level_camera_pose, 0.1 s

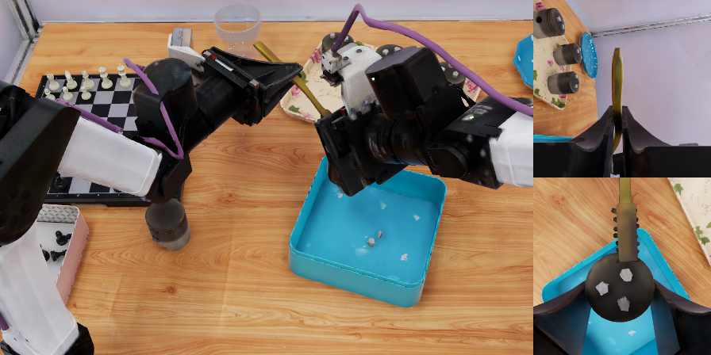R 78 630 526, -46 64 61, 80 -1 61, 56. L 0 567 635, 65 -1 76, 11 -99 -10, 7. Camera 765, -4 78 62, 100 5 0
R519658382454564561580499561056 L500642409565499576511401490007

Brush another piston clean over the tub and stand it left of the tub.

R520657382454564562580499560040 L506642404569500572511401489000
